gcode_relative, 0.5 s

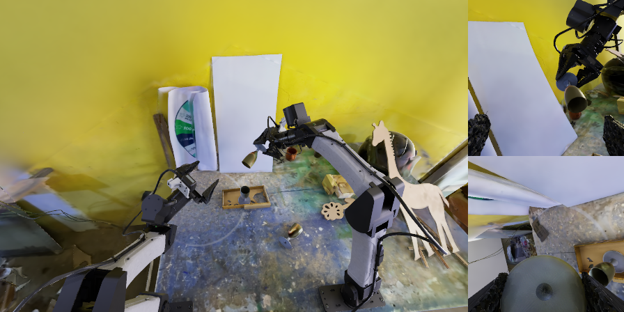R 474 -73 280, 41 64 -65, -23 -62 -75, 59. L 341 138 310, 63 -74 24, -70 -67 -26, 93. Camera -59 71 810, 68 -5 -73, -9 -100 -2

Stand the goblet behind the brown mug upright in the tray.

T1 G91 G1 X-15.4 Y49.1 Z6.8 A8.8 B9.8 C0.5 S52.5
T2 G91 G1 X0.0 Y0.0 Z0.0 A0.0 B0.0 C0.0 S94.0
